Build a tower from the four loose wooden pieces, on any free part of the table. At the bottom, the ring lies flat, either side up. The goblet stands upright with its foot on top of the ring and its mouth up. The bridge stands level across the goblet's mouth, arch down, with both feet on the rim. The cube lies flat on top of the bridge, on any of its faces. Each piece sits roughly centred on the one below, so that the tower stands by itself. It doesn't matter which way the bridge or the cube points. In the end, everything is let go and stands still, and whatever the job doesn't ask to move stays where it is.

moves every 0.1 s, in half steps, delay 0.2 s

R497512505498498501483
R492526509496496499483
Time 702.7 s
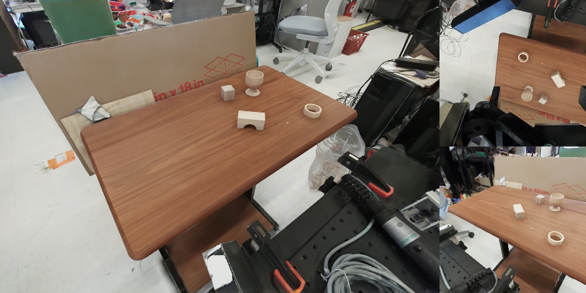C545 R573481316501594535432527431087e625436186

R484546522494494500486
R476560535492492501500
R466568551489490499500
R460572559489490499500
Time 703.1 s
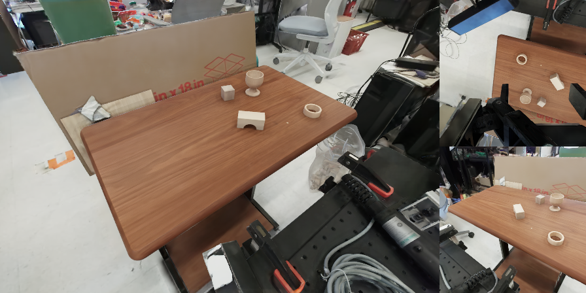C545 R571485317501594533433525430071e624434189

R463564560491490499500
R460562565491490499500
R459558568491490499500
R456556573493490498500
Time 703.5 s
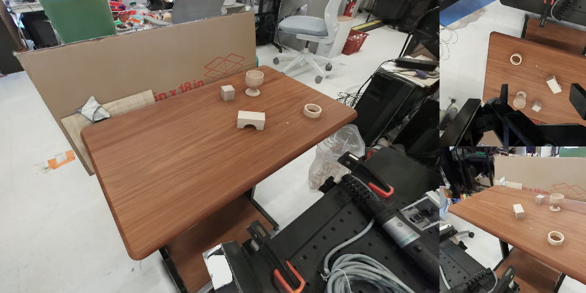C545 R566496324500596528436522427071e620426199

R468536559496492499500
R467538561494494500500
R464538564494492500500
R456544573494492500500
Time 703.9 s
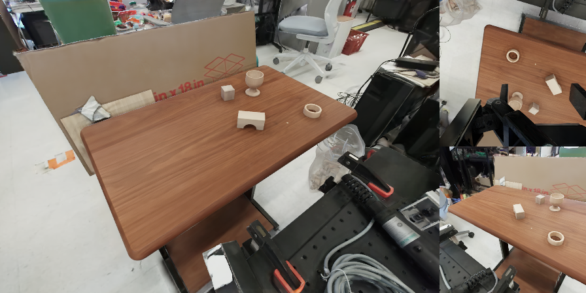C545 R561504331500597525438520424071e615419210

R464534558494494500500
R461538561494494500500
R456542567492492502500
R450546573492492502500
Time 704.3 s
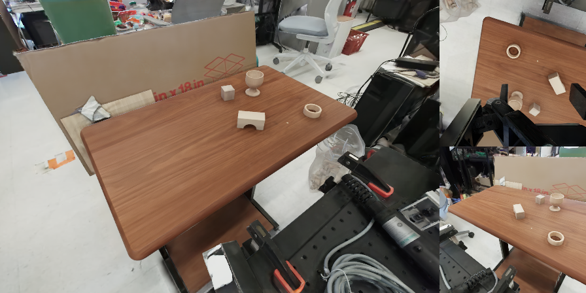C545 R557511339501597523440519422071e609415222

R462536558494494502500
R459540562494494502500
R456542565492494502500
R452548572492492502500
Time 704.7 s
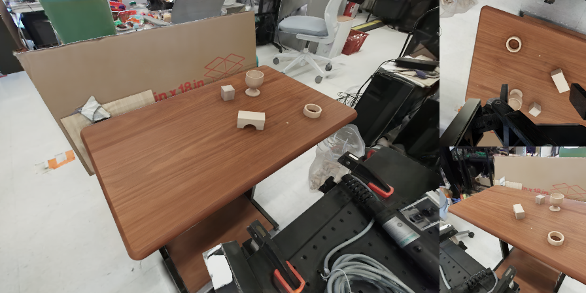C545 R551517346501598520442517420071e602413234

R463536560494494502500
R460540564494494502500
R456544567494494502500
R452550572492492502500
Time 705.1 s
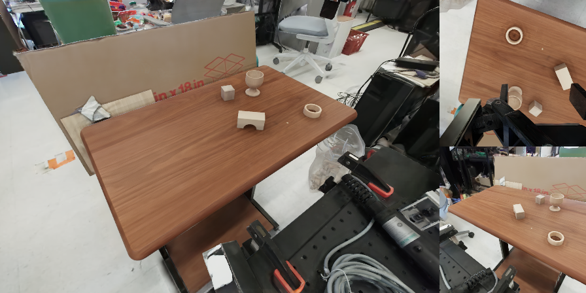C545 R546524353501599517444514419071e594413245

R463538560494494502500
R462542563494494502500
R458546566496494501500
R452552572494492502500
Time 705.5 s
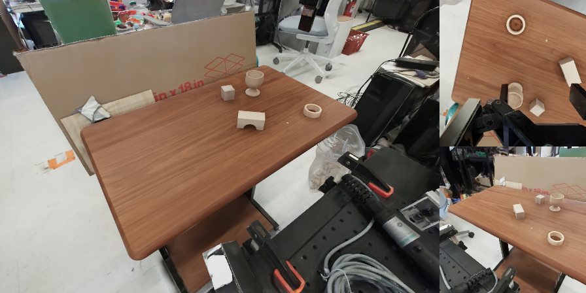C545 R541531360501599513446511417071e586415255

R462540558496494501500
R461546561496494501500
R457550562494494502500
R453558568494492502500
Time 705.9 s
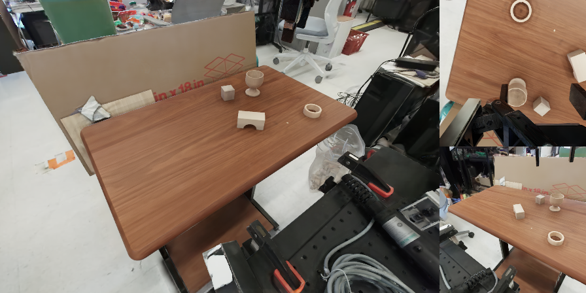C545 R537539368501599510448509415071e578419264

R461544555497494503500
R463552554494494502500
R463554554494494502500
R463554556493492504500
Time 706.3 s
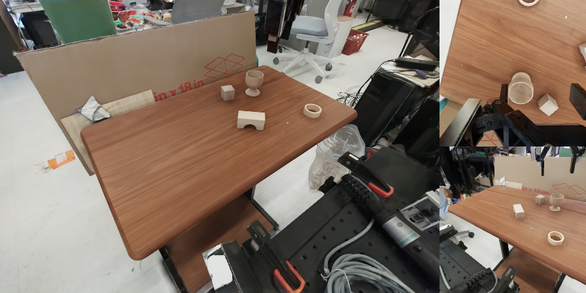C545 R532547374501600508450508414071e572425273

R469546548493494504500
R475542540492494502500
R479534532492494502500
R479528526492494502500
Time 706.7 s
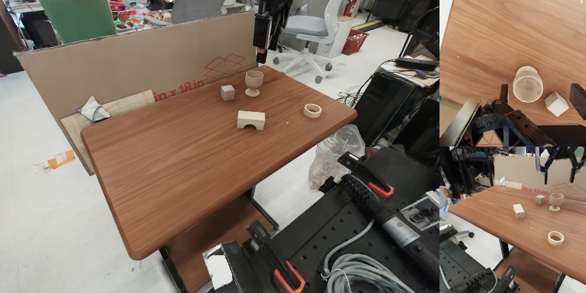C545 R528555380501600506452506412071e567431280

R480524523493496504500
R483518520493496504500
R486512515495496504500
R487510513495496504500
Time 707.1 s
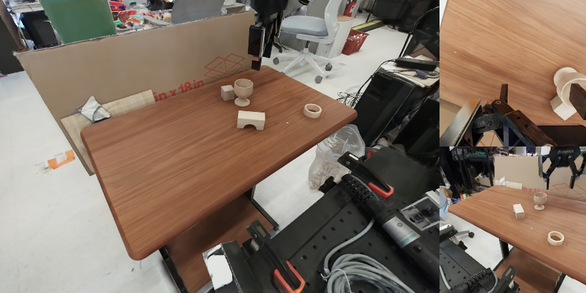C545 R527560383502600504454504412071e565436284

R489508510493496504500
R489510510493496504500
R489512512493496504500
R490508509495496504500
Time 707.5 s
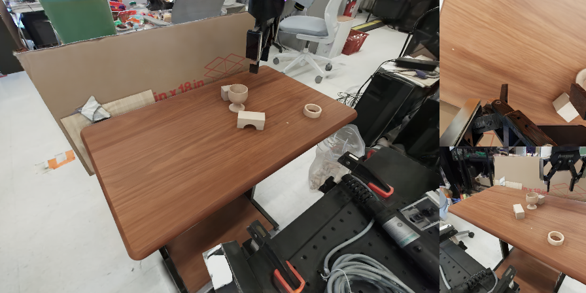C545 R526562384502600502455503411071e564438286

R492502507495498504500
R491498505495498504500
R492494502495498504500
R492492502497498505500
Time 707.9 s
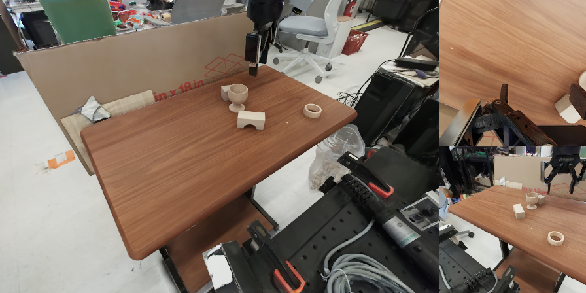C545 R526564385502600501455502410071e563440288

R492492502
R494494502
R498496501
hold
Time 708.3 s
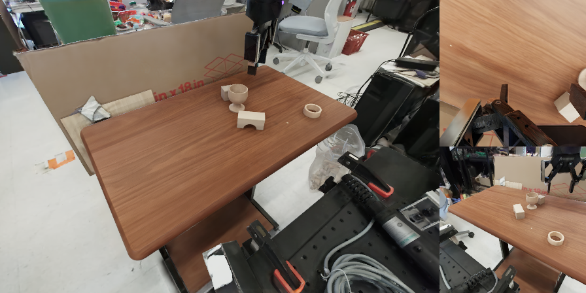C545 R525563385501600501456501410071e564440288

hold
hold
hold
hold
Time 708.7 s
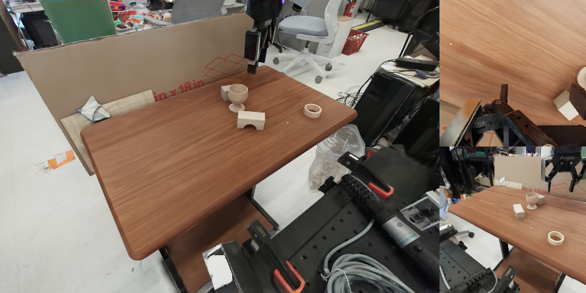C545 R525563385500600500456500410071e564440288

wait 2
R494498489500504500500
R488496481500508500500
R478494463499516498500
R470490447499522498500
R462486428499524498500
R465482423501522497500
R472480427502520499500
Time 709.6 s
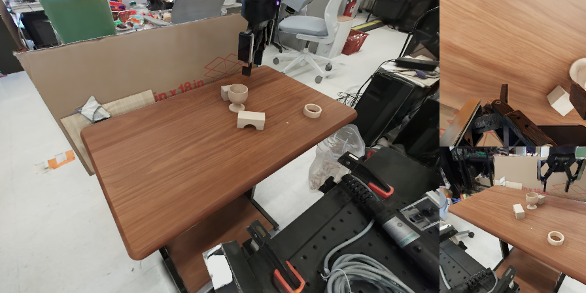C545 R520564381500600499450499413071e563439287

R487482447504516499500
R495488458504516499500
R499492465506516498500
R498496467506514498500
